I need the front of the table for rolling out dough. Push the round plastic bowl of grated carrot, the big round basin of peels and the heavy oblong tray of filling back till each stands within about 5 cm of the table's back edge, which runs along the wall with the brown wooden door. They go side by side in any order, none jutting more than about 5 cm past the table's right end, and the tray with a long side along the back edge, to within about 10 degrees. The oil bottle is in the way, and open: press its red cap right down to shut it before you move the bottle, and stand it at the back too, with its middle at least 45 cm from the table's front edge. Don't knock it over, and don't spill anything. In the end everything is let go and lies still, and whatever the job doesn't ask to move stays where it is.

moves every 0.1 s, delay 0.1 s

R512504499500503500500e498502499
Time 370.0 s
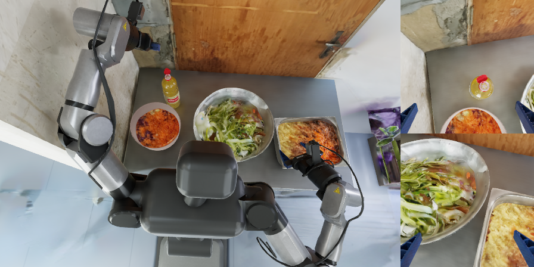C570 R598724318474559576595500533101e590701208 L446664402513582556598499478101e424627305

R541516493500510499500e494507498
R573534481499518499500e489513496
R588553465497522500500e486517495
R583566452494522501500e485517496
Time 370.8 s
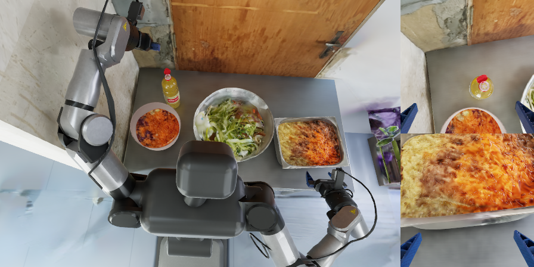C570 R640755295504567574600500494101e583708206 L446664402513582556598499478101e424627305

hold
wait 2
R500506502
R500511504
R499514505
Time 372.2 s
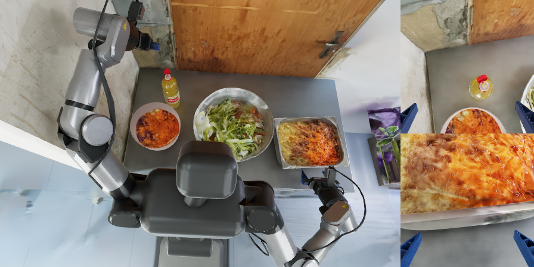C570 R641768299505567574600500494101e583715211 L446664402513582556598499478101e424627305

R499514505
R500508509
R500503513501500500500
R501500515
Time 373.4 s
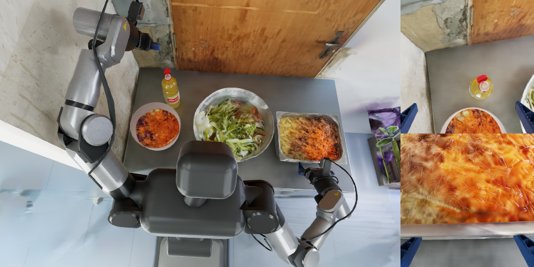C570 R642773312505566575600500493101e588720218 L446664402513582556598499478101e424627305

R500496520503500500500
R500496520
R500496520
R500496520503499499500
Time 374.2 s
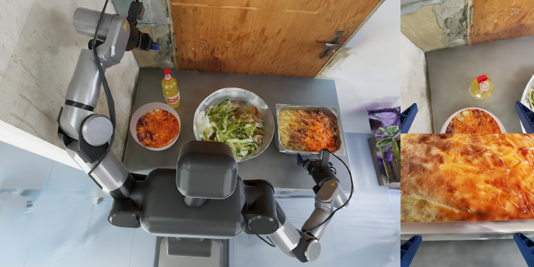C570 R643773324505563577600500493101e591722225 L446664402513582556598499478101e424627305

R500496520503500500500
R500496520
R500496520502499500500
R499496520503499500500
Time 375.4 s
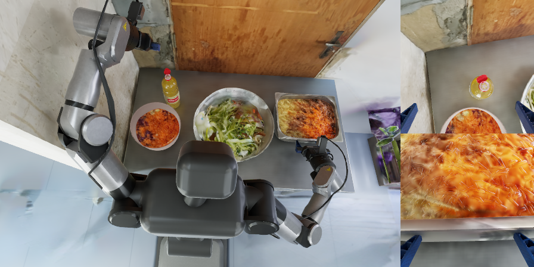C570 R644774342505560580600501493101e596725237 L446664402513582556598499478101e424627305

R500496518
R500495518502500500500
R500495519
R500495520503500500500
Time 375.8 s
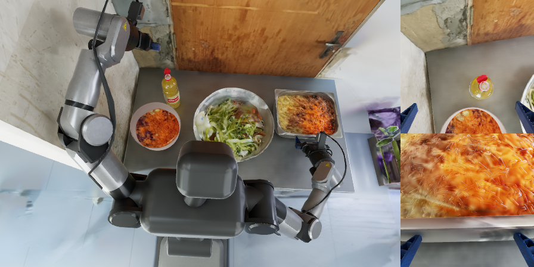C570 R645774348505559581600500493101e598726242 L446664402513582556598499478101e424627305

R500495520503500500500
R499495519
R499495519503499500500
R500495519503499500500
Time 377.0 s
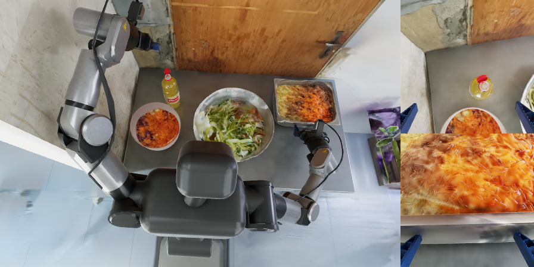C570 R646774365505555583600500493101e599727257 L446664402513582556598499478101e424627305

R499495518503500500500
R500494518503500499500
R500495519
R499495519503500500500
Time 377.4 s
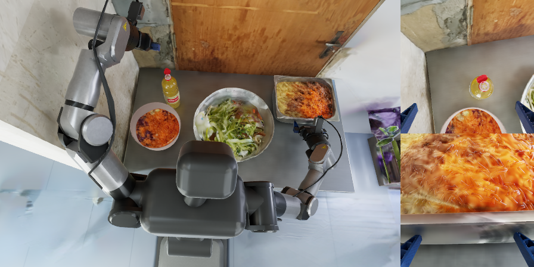C570 R646774371506554584600500493101e599727263 L446664402513582556598499478101e424627305

R499495519
R499495519
R499495520
R500494520503499500500
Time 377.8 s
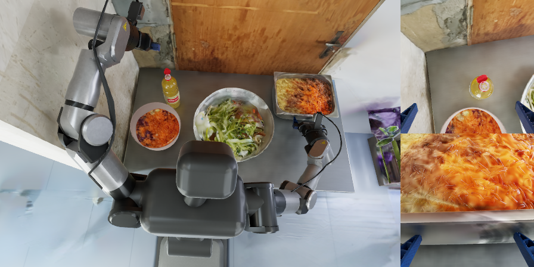C570 R647774377506552585600500493101e599726269 L446664402513582556598499478101e424627305

R500494518503499500500
R499494515
R498494512
R498485496
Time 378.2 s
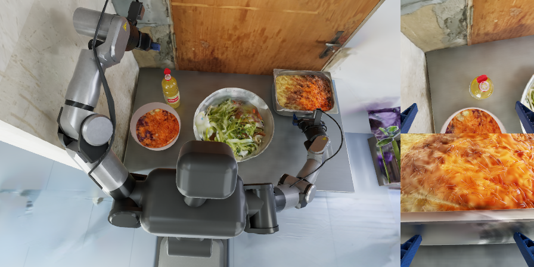C570 R647774382505551586600500494101e599725273 L446664402513582556598499478101e424627305

R498476481
R501469470
R502468467
R502479480
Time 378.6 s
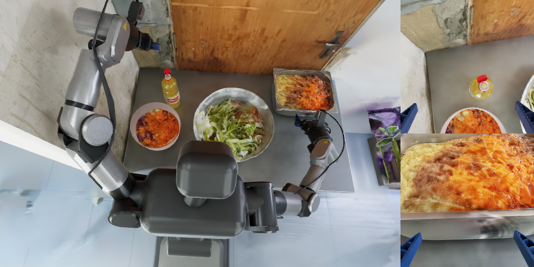C570 R646764375505550587600501494101e601725264 L446664402513582556598499478101e424627305

R502495492
R500501498
hold
hold
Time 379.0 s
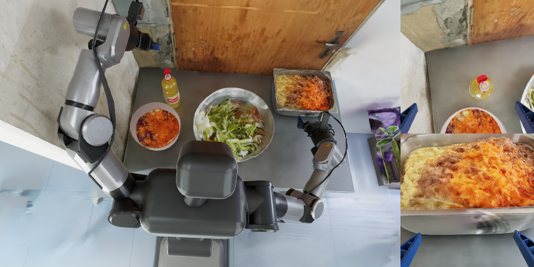C570 R646760372505550586600500494101e602723259 L446664402513582556598499478101e424627305

R502501498500501499500e500500498
R505501496500501496500e502498494
R508502491499500492500e504494488
R510502487498500488500e506491482
R509503484498499486500e507487477
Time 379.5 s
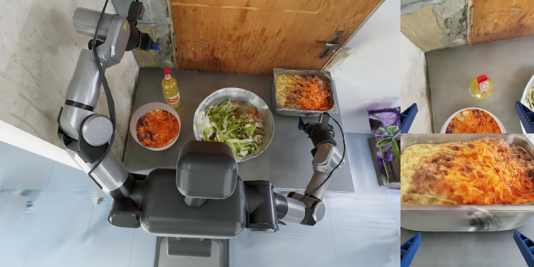C570 R649760369510550586599492493101e603722255 L446664402513582556598499478101e424627305

R504505481497498484500e508484473
R498508478497496483500e508480471
R489510476497493483500e508476470
R479515473497491485500e507472470
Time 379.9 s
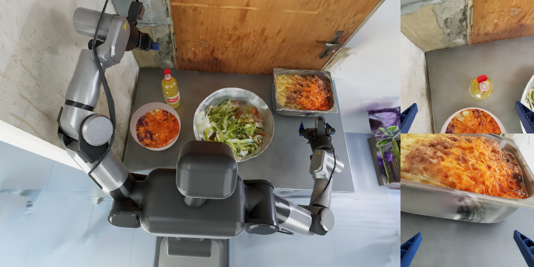C570 R649761361519548586594465498101e606713243 L446664402513582556598499478101e424627305

R469518470497489488500e506470472
R459522466497488491500e505468475
R452523462497488494500e504466478
R446524457496488497500e503465482
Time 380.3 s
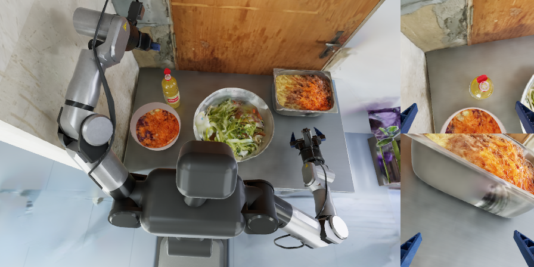C570 R633767350512547587587452513101e608701234 L446664402513582556598499478101e424627305

R444522454497488501500e503466486
R445520452497490505500e501470489
R446516451497491506500e501471492
R452510455497494507500e501473496
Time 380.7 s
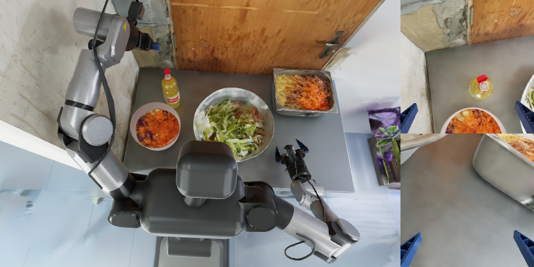C570 R613773335499548588586455525101e609690229 L446664402513582556598499478101e424627305

R459506460497496507500e501477498
R468503467497498506500e500482499
R477501474498499505500e500487500
R486500484499499503500e500492500
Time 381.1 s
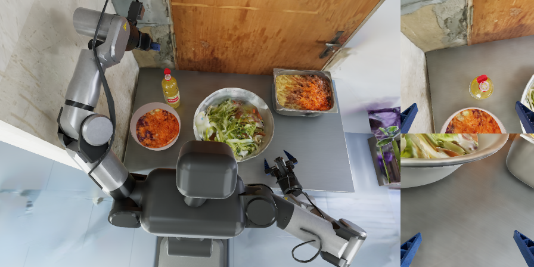C570 R598774322490550586588463531101e609682228 L446664402513582556598499478101e424627305

R494501493e500497500
R498501499
hold
hold
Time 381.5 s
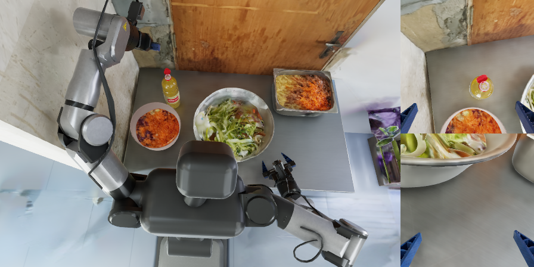C570 R595774319489550586588465532101e608681227 L446664402513582556598499478101e424627305

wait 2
R497501496500501501500e499502497
R488505488502503504500e494509489
R474510479504506508500e488520478
R458512474505508512500e481530471
R443508476507509515500e475536469
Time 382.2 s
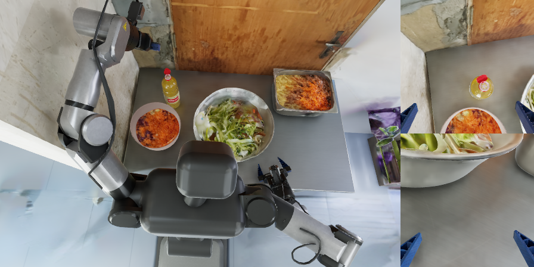C570 R588777313490546588592470525101e605686222 L446664402513582556598499478101e424627305

R432502482508510517500e470540471
R427495489509509518500e468540476
R431487496509507517500e469536482
R444485500507506514500e474529488
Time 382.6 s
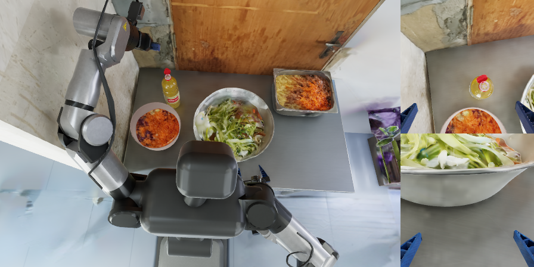C570 R560777307493532594599490511101e594701212 L446664402513582556598499478101e424627305

R466488502504504510500e484518494
R486495501502502504500e493508498
R497499501
hold
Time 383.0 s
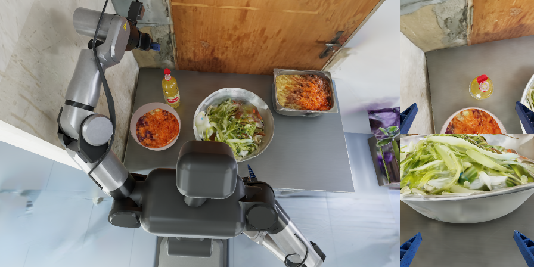C570 R548773308494526596600500506101e587708209 L446664402513582556598499478101e424627305

hold
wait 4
R500500506
R499500512
R499497516
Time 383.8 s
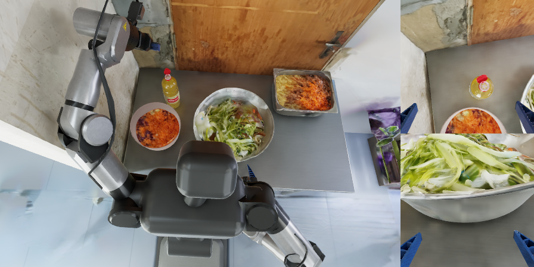C570 R548774309494527596600499506101e587709209 L446664402513582556598499478101e424627305

R499497516
R500498516
R500498517
R499497517
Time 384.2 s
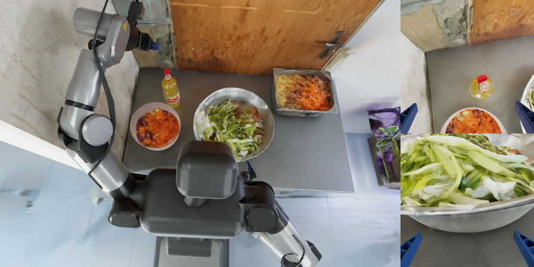C570 R547774315494527596600499506101e585712210 L446664402513582556598499478101e424627305

R499497516
R500497516
R501497517
R502497517
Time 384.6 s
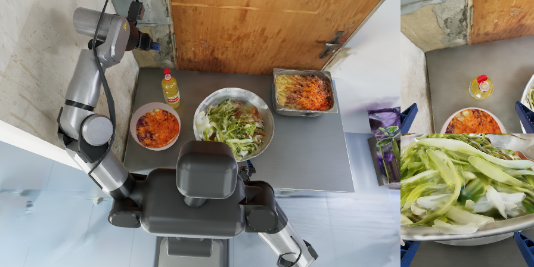C570 R547774321494527596600500506101e584715211 L446664402513582556598499478101e424627305

R503495518
R502495518502502501500
R502495518
R502495515
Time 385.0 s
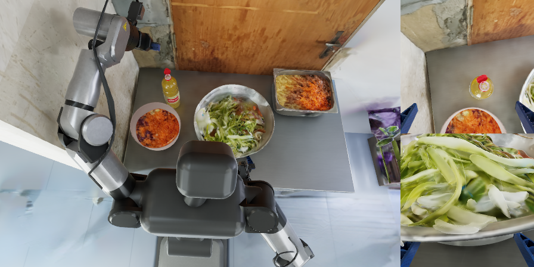C570 R547774327495527596600501505101e581720213 L446664402513582556598499478101e424627305

R503496514
R502496516
R503495518501502499500
R503496518
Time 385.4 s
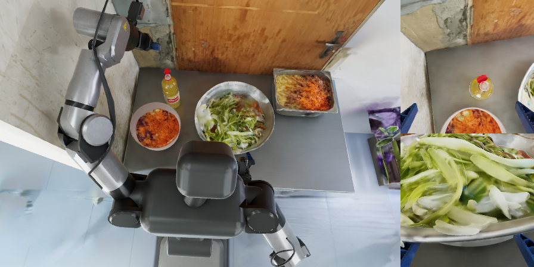C570 R548774332495527596600500505101e580723214 L446664402513582556598499478101e424627305

R502495517
R503495517
R503496514
R503496515501502500500
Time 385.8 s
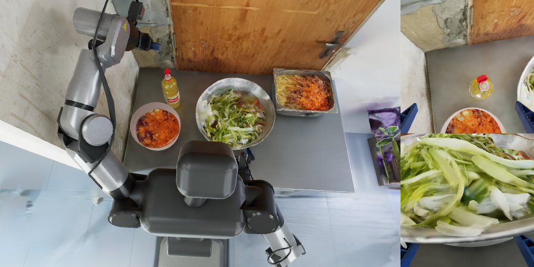C570 R548774337496527596600500504101e578727217 L446664402513582556598499478101e424627305

R502497516
R502496517
R502497517
R503497517
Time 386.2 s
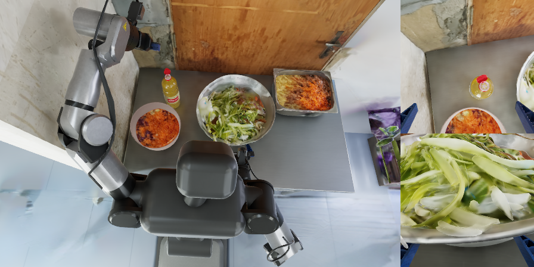C570 R548774343498527596600500502101e578730221 L446664402513582556598499478101e424627305

R503496517502501500500
R502496514
R502496514
R502497516500502500500
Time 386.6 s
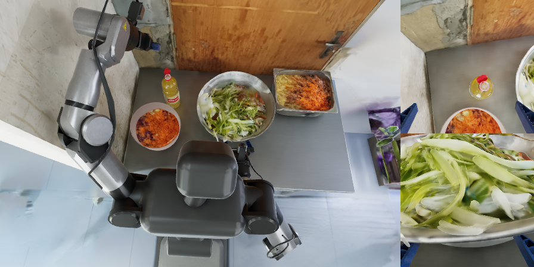C570 R549774348498526596600500502101e579733225 L446664402513582556598499478101e424627305

R502497517
R501496517
R501497516
R501497517
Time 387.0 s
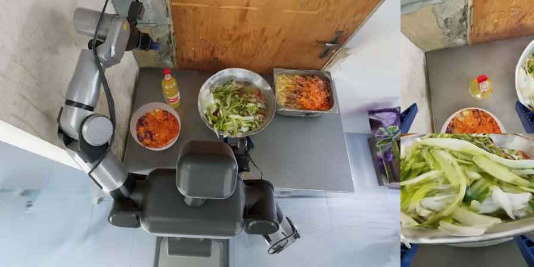C570 R549774354500527596600500500101e580736231 L446664402513582556598499478101e424627305

R501497513501501500500
R501496510
R500498508
R501496499
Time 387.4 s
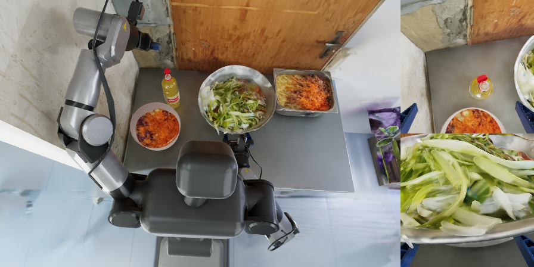C570 R550774359501527596600500499101e580737235 L446664402513582556598499478101e424627305

R501495491
R501495486
R501496485
R501496485
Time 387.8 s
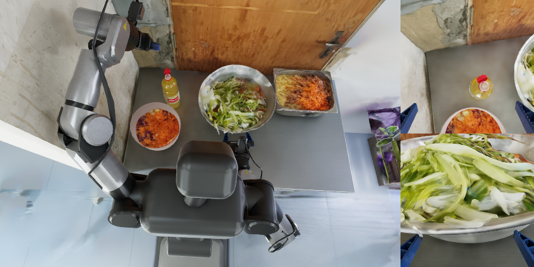C570 R550772355501526597600500499101e580736232 L446664402513582556598499478101e424627305

R501497485
R501497484
R501496484
R501498490
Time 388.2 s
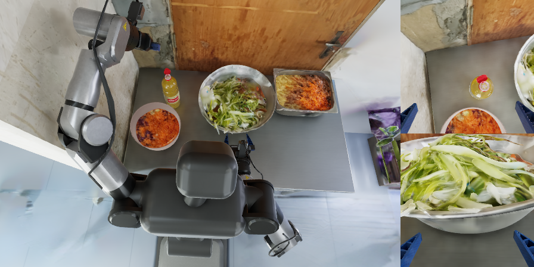C570 R550771350501526597600500499101e580733226 L446664402513582556598499478101e424627305

R501479482507498500500
R501459472514496500500
R503454484512494501500
R502451504510491501500
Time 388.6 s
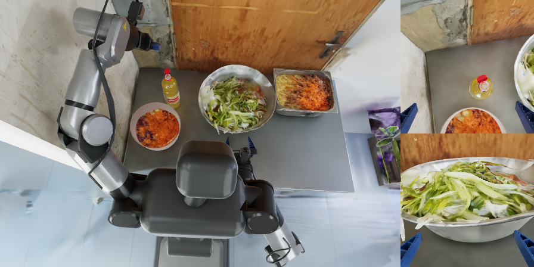C570 R549757342495512599600501505101e581726219 L446664402513582556598499478101e424627305

R502443515511490501500
R501442516511490500500
R500441516511489501500
R500441515511489501500
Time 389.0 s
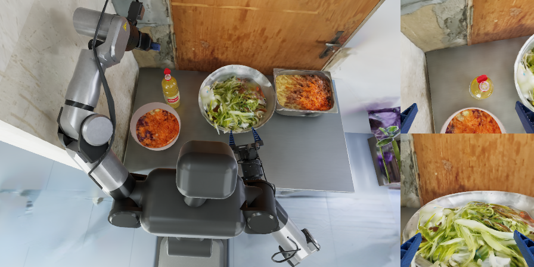C570 R550738347482499598598502518101e591719221 L446664402513582556598499478101e424627305

R500464509507494499500
R499488503503498499500
hold
hold
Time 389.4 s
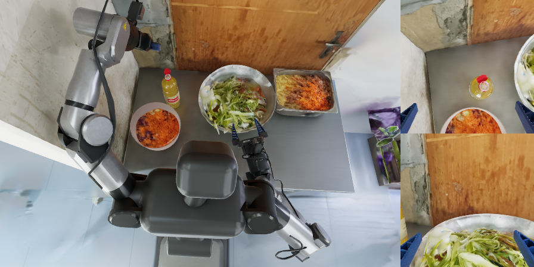C570 R550726350475491596597500525101e598715226 L446664402513582556598499478101e424627305

hold
hold
R499500501e500501501
R495501503500498501500e500504504
R490502507500496502500e500508509
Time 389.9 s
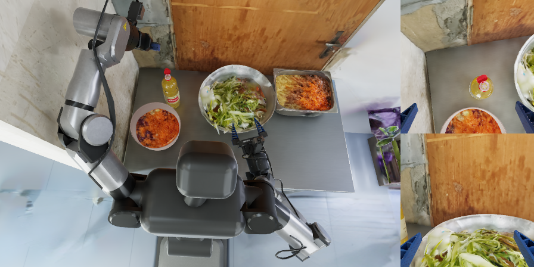C570 R549726351474491596596501526101e598716227 L446664402513582556598499478101e424627305

R484503512500495503500e500513516
R478503516500493504500e499517522
R472503519500491505500e498519527
R468502521501489505500e498520533
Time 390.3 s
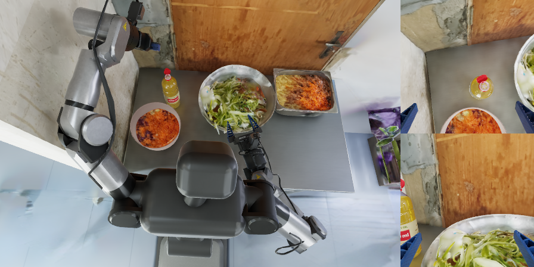C570 R542728356467490594594506534101e598721234 L446664402513582556598499478101e424627305

R462501523500487504500e497520539
R457501525499487503500e495519544
R452498526499486504500e493517549
R448497526499484503500e492513554
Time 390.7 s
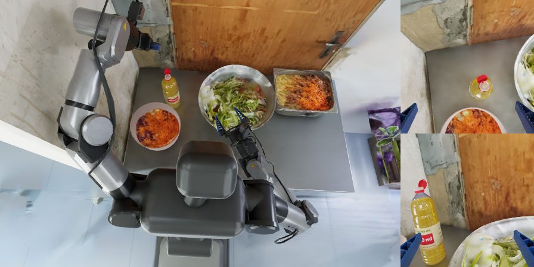C570 R527729366451489586586512550101e597728249 L446664402513582556598499478101e424627305

R446496526499484500500e490508557
R445495525498485498500e488504558
R444493523497485497500e485498559
R445492521498485496500e484492559
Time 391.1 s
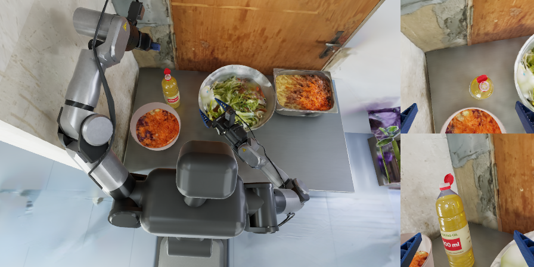C570 R505730376433493574573515567101e593731272 L446664402513582556598499478101e424627305

R447491521498487494500e482486558
R450491520498489492500e481482555
R455489520498491490500e481476552
R458489519499491489500e480471549
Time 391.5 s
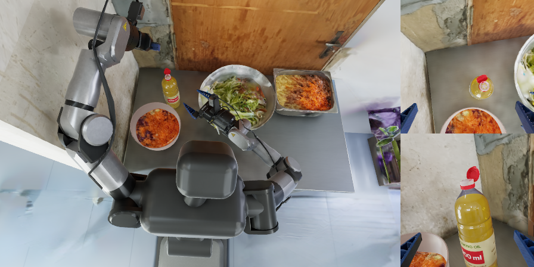C570 R486728385421503561561514578101e587726294 L446664402513582556598499478101e424627305

R464486519500493490500e479470543
R470487518500495490500e480471536
R476486517501497490500e481471530
R480486515501499491500e483473525
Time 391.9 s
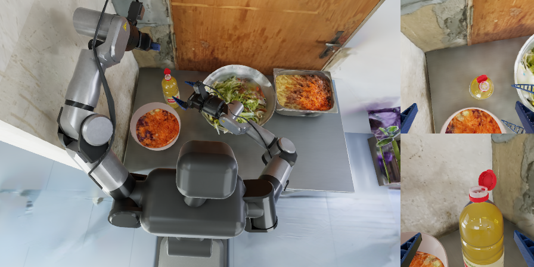C570 R473724393418517554556507583101e580714310 L446664402513582556598499478101e424627305

R484488513501499492500e485476520
R488489511501499494500e488480515
R492491508501500496500e491485510
R495495504e495491506
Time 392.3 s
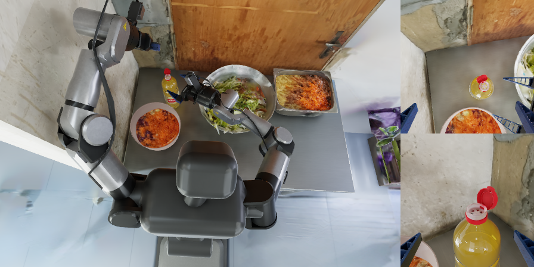C570 R468720399419525554556501583101e575706318 L446664402513582556598499478101e424627305

R497498501e497496503
hold
hold
hold
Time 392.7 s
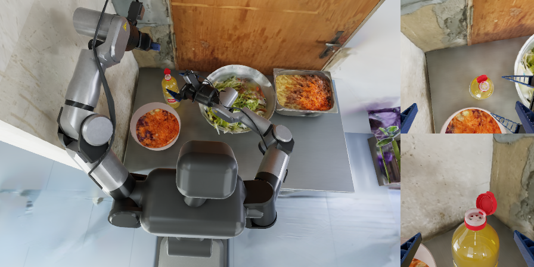C570 R467719400420525554556501583101e573704319 L446664402513582556598499478101e424627305

hold
R494501503
R489501506
R487500507
R487500507
R487500507
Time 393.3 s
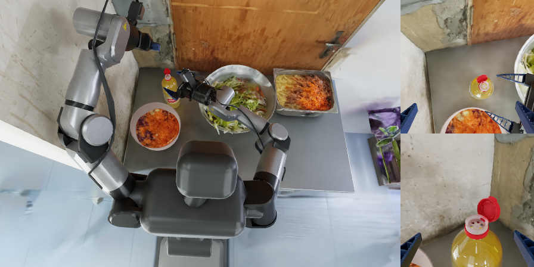C570 R463720402420525554556501583101e570703321 L446664402513582556598499478101e424627305

R487500507
R487500507
R487501507
R491500504
